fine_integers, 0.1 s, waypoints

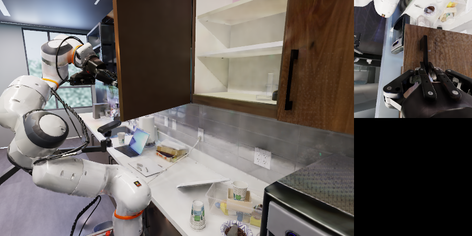R 45 166 740, 56 -61 -56, 74 68 -1, 12. Camera -175 -700 786, 48 85 -21, 87 -49 0
4471,16601,73981,8826,20164,-4785,1160

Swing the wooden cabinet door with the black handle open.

3622,17472,74597,9254,20136,-4768,4
